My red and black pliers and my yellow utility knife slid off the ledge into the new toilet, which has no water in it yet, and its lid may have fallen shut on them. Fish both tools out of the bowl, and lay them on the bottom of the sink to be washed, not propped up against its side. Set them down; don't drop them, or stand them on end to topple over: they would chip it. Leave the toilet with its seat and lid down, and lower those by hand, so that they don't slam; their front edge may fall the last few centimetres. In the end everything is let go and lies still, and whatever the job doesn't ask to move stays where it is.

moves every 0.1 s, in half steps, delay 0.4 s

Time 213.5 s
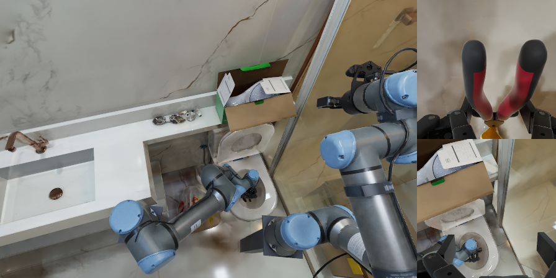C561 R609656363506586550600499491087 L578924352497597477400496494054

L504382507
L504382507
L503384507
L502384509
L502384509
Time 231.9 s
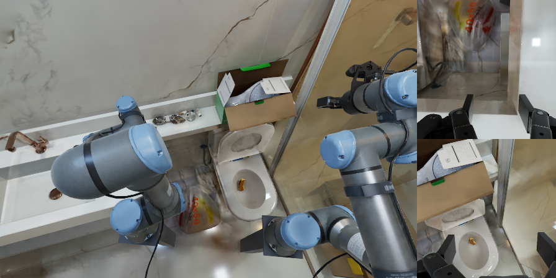C561 R609656363506586550600499491087 L432758379505600497404503473052

L674592443497500514500
L659588429497500512500
L645584419499500512500
L626580413501502513500
L610574411502502511500
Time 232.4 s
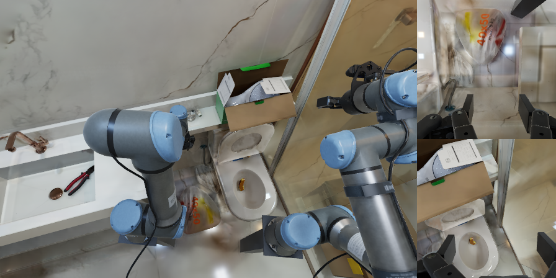C561 R609656363506586550600499491087 L474778376497599490404494474052

L590566416502502509500
L571554424503500507500
L555546435503500507500
L538534452
L521520470501500502500
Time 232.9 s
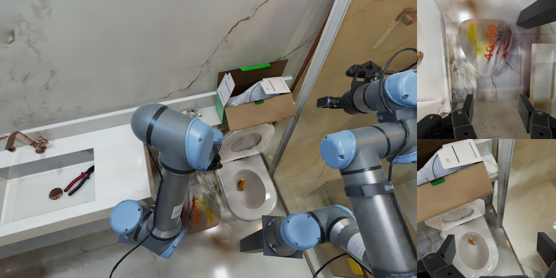C561 R609656363506586550600499491087 L504796358487599490404485475052

L509508488
L503502497
hold
hold
hold
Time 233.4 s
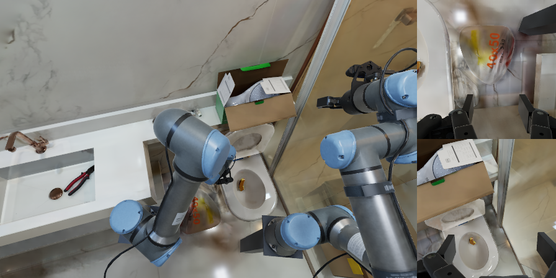C561 R609656363506586550600499491087 L514804347484598492405482474052

L503504503
L516514518501502502500
L534530539505502503500
L556550560509502504500
L573568575514502503500
L588586587516502504500
L598602589518502504500
L607620587518502504500
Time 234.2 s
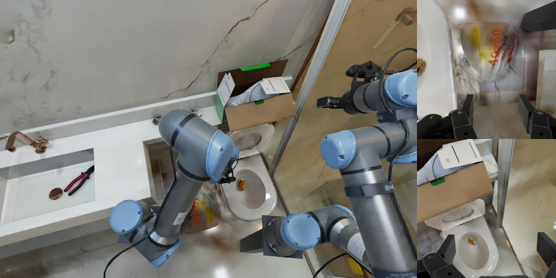C561 R609656363506586550600499491087 L518808351482598494405481475052

L614634581520504503500
L616646573522504503500
L614656558522502501500
L607664544522502501500
L596666527523502499500
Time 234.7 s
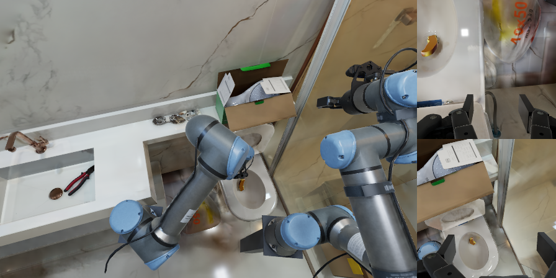C561 R609656363506586550600499491087 L539829370480598507405482474052

L586664512523502499500
L573656497523500499500
L560646488521500499500
L544634480519502498500
L531620474517502498500
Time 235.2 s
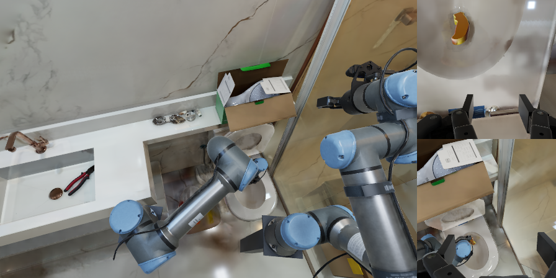C561 R609656363506586550600499491087 L564865381479595524405486473052

L521600472515502497500
L513580472511500496500
L505558479509500498500
L503536486
L501514494
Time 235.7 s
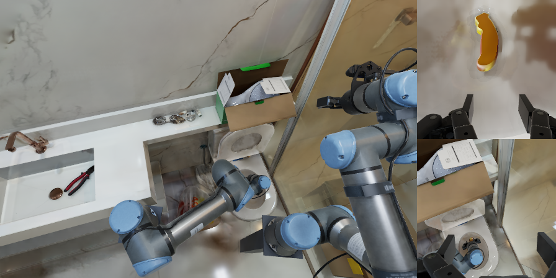C561 R609656363506586550600499491087 L576897377481590540404492472052

L499504498
hold
hold
hold
L502500500
